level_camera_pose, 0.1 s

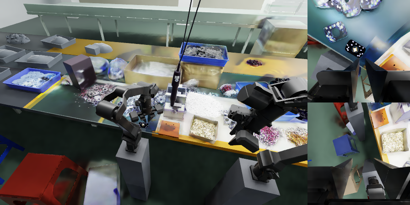R 290 467 304, -37 93 2, 46 17 87, 53. L -43 667 550, 0 100 -1, 92 1 38, 13. Camera 715, 0 68 73, 100 0 0
R573617326463593502546517587053 L489667388500600499592501538013

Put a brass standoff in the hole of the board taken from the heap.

R573617326463593502547517587052 L498663384501600500598499517014
